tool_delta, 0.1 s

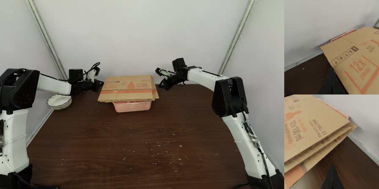R 119 497 693, -61 68 42, 58 1 82, 0. L -262 478 698, 51 38 77, 84 0 -55, 0. Camera 582, 0 64 77, 100 0 0

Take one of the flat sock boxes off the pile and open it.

L500506501499500500500
